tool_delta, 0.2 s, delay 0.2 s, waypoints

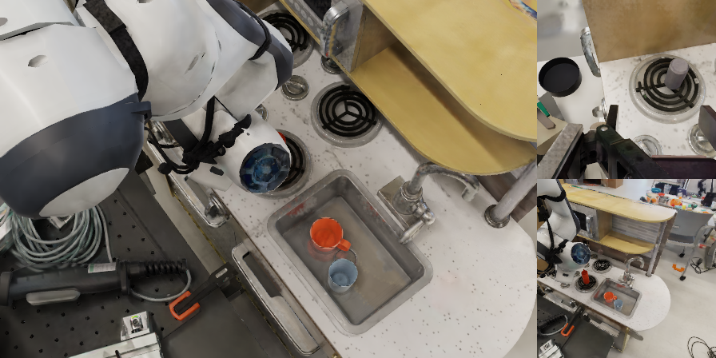R -107 1006 566, -31 67 67, 91 0 41, 75. Camera 1144, 0 92 39, 100 0 0

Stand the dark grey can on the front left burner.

done
